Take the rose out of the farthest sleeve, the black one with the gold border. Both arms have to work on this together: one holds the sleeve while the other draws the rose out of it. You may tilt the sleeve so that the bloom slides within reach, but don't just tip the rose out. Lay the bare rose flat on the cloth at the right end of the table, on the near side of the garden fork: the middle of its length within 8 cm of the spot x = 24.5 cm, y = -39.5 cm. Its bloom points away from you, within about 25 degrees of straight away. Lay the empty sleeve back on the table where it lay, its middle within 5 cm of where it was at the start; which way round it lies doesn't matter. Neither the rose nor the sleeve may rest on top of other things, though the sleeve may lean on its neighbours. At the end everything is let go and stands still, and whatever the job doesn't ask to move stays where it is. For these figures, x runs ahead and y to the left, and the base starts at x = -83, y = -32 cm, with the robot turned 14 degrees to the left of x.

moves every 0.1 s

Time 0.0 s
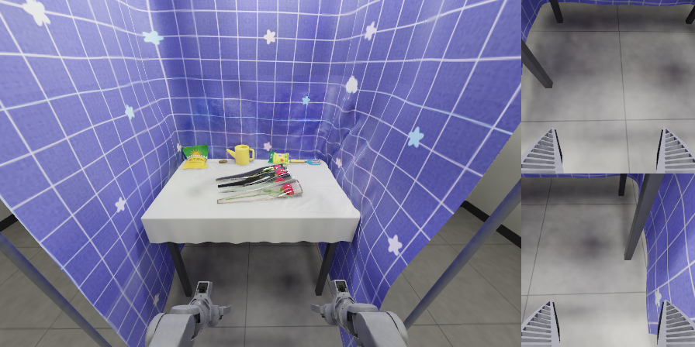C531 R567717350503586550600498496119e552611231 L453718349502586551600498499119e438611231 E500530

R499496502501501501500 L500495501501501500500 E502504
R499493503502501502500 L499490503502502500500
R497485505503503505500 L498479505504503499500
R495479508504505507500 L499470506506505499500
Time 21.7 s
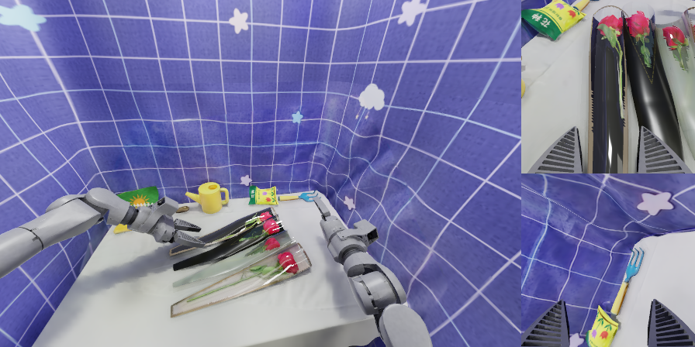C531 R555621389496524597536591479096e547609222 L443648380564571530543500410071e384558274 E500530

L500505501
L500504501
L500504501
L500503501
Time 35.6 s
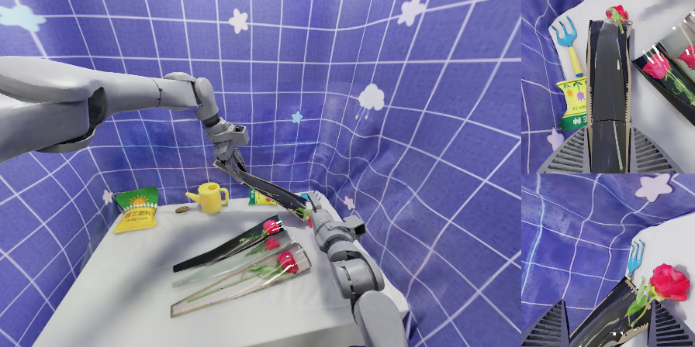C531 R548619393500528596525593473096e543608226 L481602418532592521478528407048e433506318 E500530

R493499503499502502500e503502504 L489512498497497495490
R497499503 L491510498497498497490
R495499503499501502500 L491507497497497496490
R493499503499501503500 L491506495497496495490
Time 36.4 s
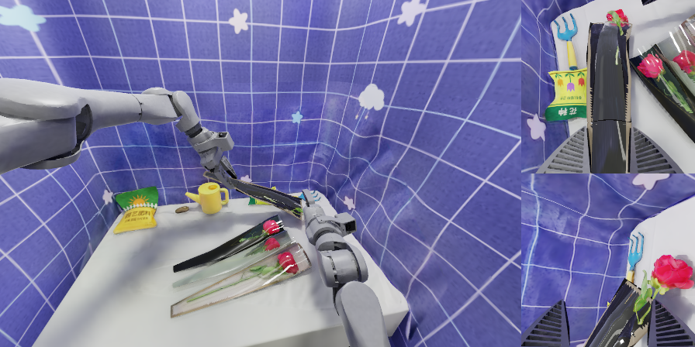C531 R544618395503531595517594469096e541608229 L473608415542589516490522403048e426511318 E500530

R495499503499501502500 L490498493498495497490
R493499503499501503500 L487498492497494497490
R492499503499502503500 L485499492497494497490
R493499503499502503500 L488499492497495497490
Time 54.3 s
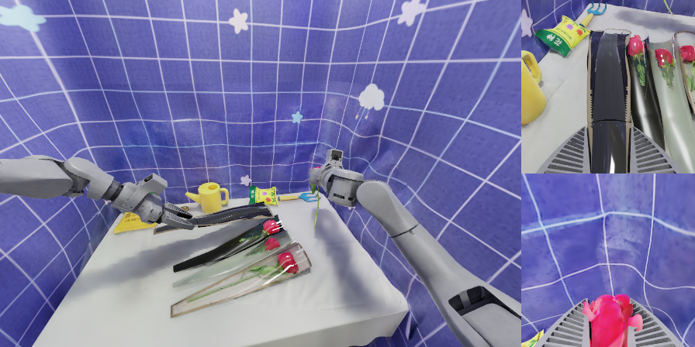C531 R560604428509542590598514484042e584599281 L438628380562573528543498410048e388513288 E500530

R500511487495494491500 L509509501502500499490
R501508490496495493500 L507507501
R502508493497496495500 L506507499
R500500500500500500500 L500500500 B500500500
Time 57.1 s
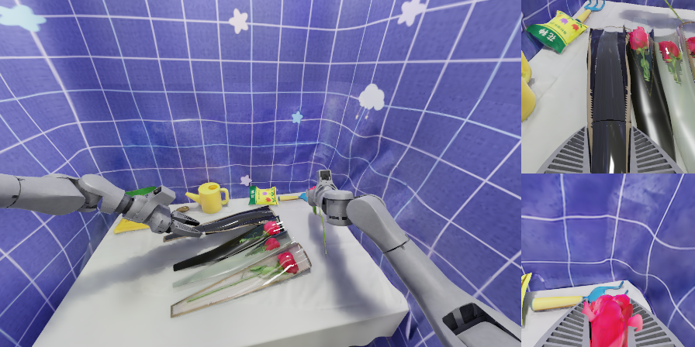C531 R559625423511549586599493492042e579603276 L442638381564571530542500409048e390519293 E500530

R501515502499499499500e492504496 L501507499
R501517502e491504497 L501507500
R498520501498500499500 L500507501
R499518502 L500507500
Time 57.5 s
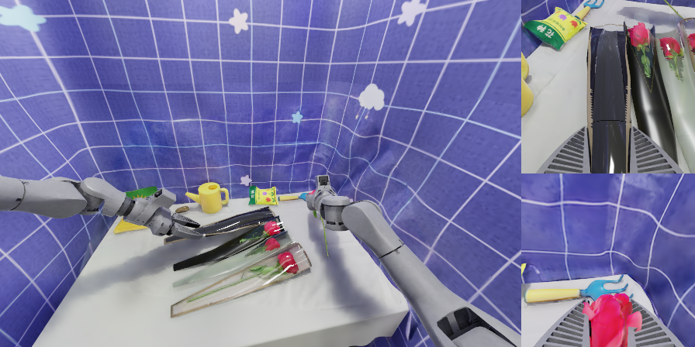C531 R560631423512550586599490492042e577604275 L442641381564571529542500409048e391520295 E500530

R499515503 L501508500
R500513505 L501508500
R500515505 L500508500
R500515505 L500508500
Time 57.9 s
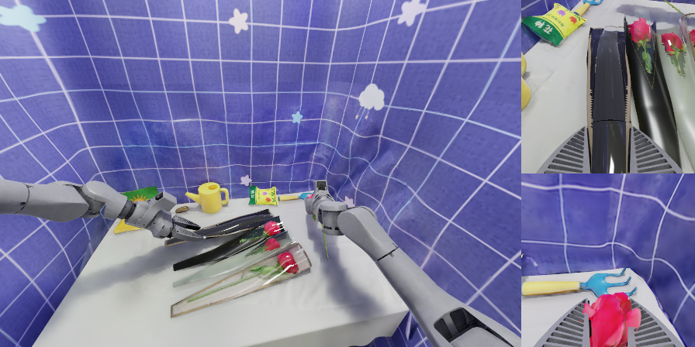C531 R560637425512550586599490492042e577605274 L442644381564571529542500409048e392522296 E500530

R500513506 L501508501
R500509505 L501506501
R500507505 L501506500
R499508505 L500506500
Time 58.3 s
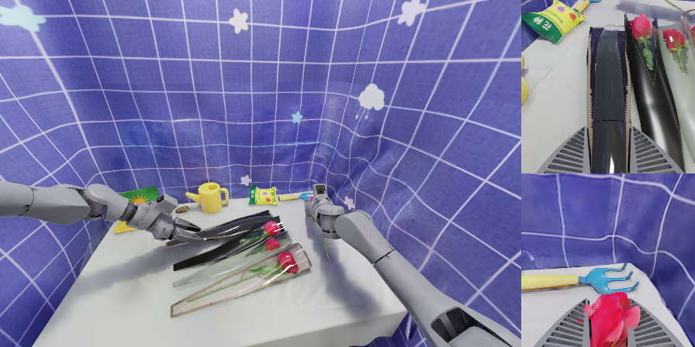C531 R560642426512550586599490492042e576605274 L442646381564571529542500409048e392524297 E500530

R499508505 L500506500
R499507505 L501506500
R499505504 L501505500
R499504504 L501505501
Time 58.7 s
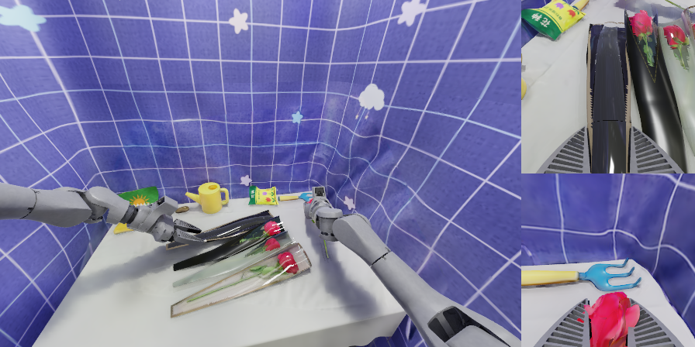C531 R560645427512550586599490492042e576605274 L442648381564571529542500409048e393525298 E500530

R499504504 L500504501
R499504504 L500504500
R499503503 L501504500
R499503503 L501504501
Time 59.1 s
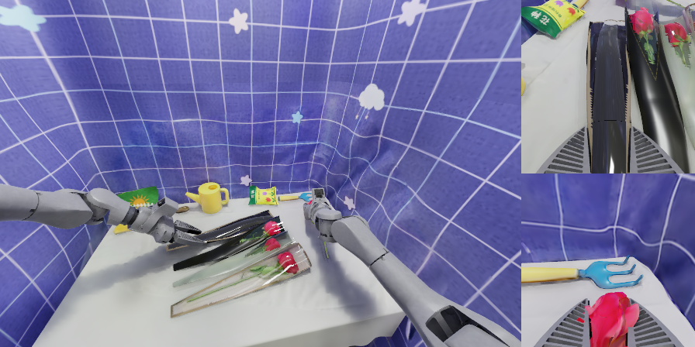C531 R560647428512550586599490492042e575605275 L442649381564571529542500409048e393526298 E500530

R499503503 L500503501
R499502503 L500503500
R499501503 L501503500
R499501503 L501502501
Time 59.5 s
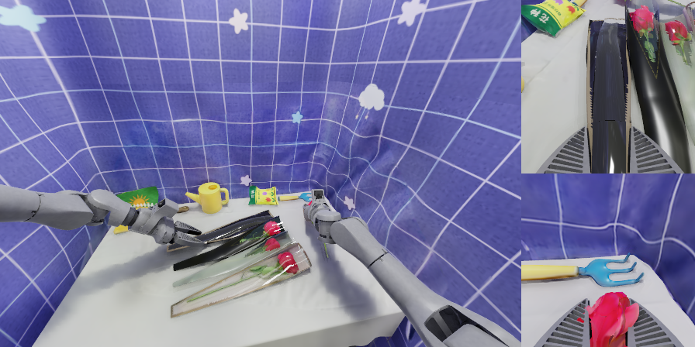C531 R560649428512550586599490492042e575605275 L442650381564571529542500409048e394527299 E500530

R499501503 L501502501
R499501503 L501502500
R499501503 L500502500
R499501503 L500502501
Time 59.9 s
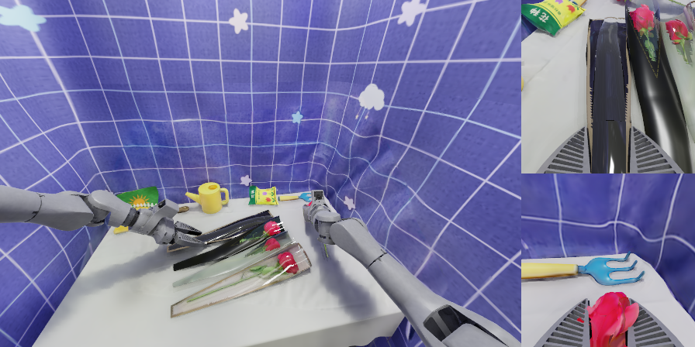C531 R560650428512550586599490492042e575605275 L442651381564571529542500409048e394527299 E500530

R499500503 L501502501
R499500503 L501502500
R499501503 L501502500
R499501502 L500503500
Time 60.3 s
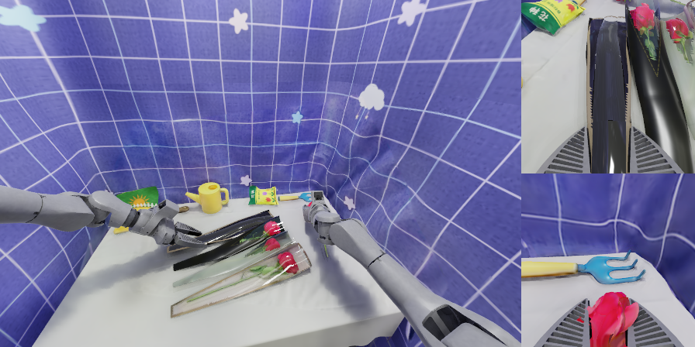C531 R560651429512550586599490492042e574605275 L442652381564571529542500409048e394528299 E500530

R499501502 L500503501
R498501503 L500502501
R498501502
R499499502
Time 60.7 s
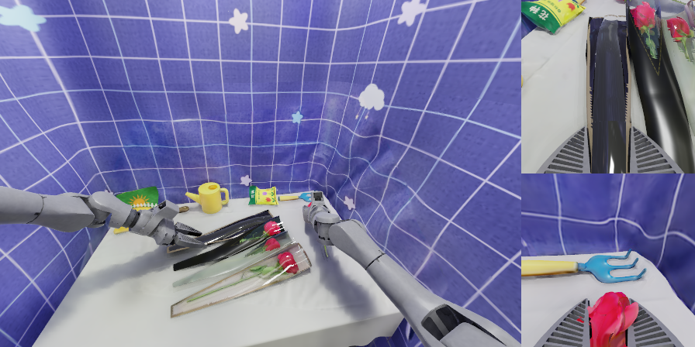C531 R560652429512550586599490492042e574605275 L442652381564571529542500409048e394528300 E500530

R499498502
R499498502
R499498502
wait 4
R500500500500499500530 L500500500500500500517
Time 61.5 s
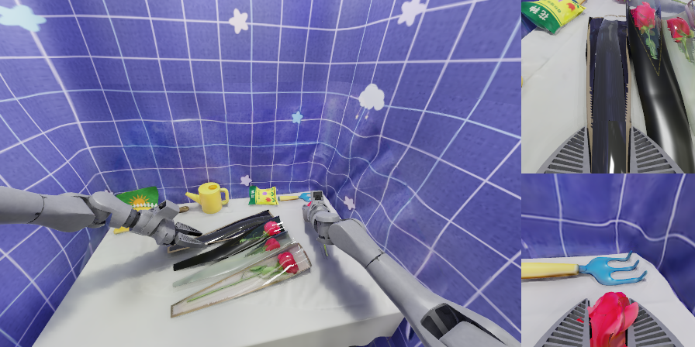C531 R560651429511550586599491493048e574605275 L442652381564571529542500409048e394528300 E500530

R500501500500499500530 L500500500500500500517
R502500500500500500516 L500500500500500500516
hold
hold
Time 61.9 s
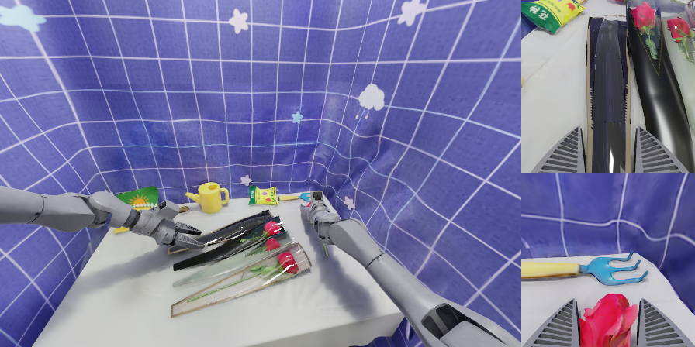C531 R560651430511550586599491493070e574605275 L442652381564571529542500409063e394528300 E500530

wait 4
R499495498 L500495500
R498490496501500500500 L500490500
R496481491503500500500 L499480499
R495474487504500499500 L499471497
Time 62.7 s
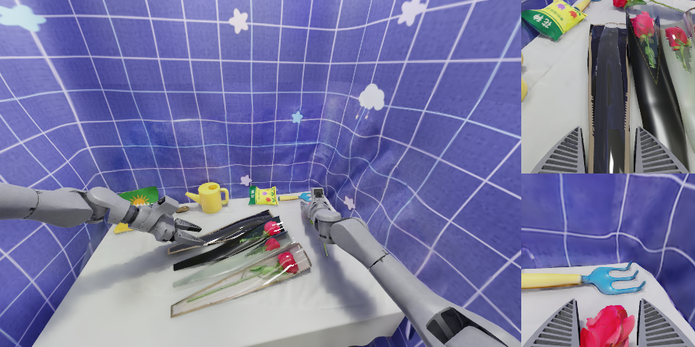C531 R559646429511547587599490493070e575605274 L443648381564571530542500409063e393525298 E500530

R494471485505499499500 L499466499
R494471485505499500500 L498465500
R497480488 L498474500
R498488492501500500500 L498483499
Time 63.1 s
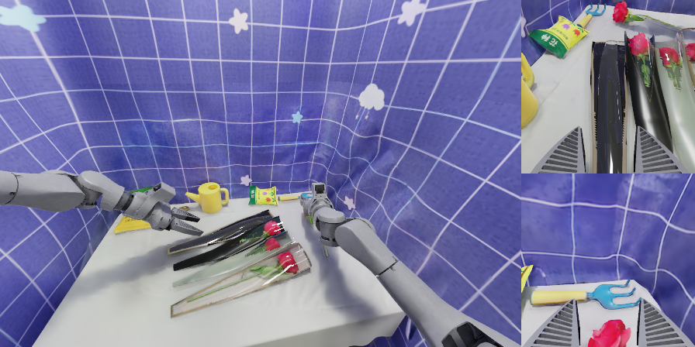C531 R556633424510541591599490493070e578607269 L443634382564570530542500409063e390517292 E500530

R499496495 L498494497e495496492
R500501497 L498499497
R501503498 L499502497
R501502498 L499503496
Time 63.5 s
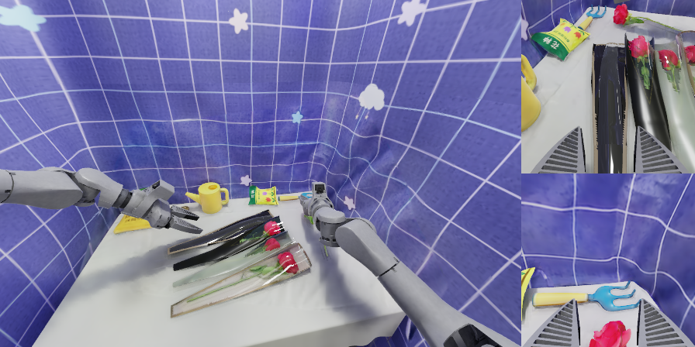C531 R556632423510540591599490493070e578607268 L443633382564570530543500410063e389517291 E500530

R501502498 L499503497
L499502497
L500501498
hold
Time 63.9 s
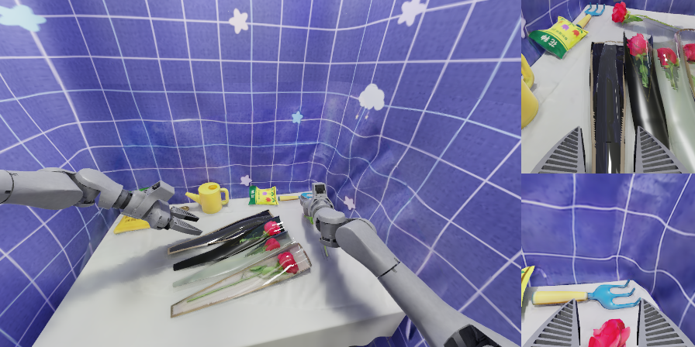C531 R556632423510541591599490493070e578607268 L443634381564571530542500409063e389517291 E500530

hold
hold
hold
hold
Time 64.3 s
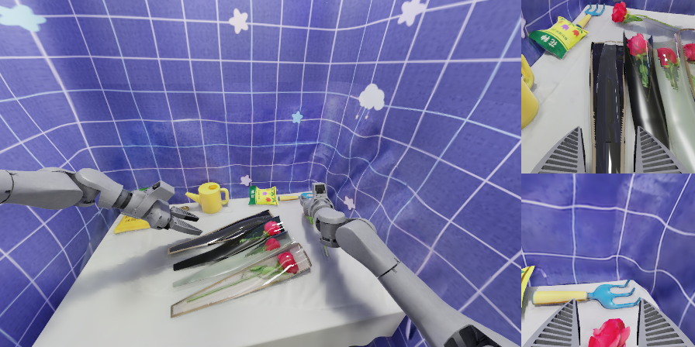C531 R556632423510541591599490493070e578607268 L443634381564571530542500409063e389517291 E500530

hold
hold
hold
hold
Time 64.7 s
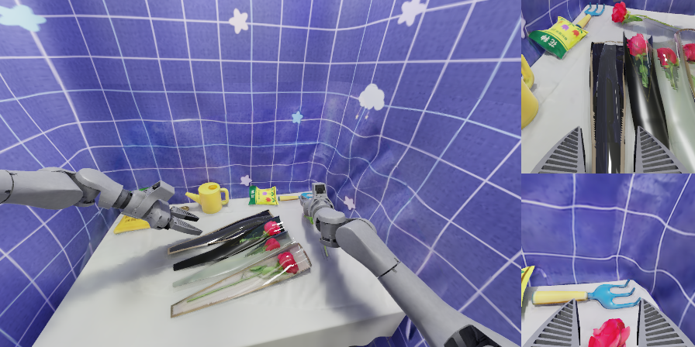C531 R556632423510541591599490493070e578607268 L443634381564571530542500409063e389517291 E500530

hold
hold
hold
hold
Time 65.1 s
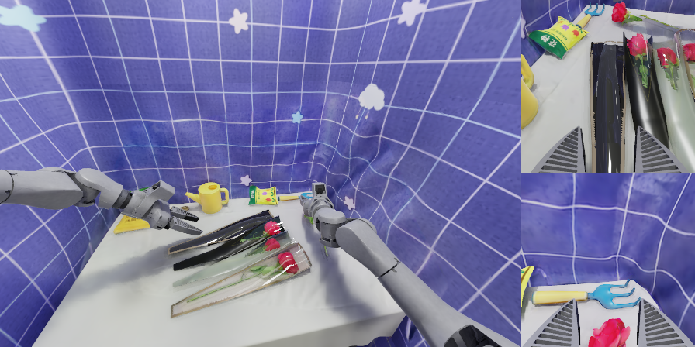C531 R556632423510541591599490493070e578607268 L443634381564571530542500409063e389517291 E500530

done
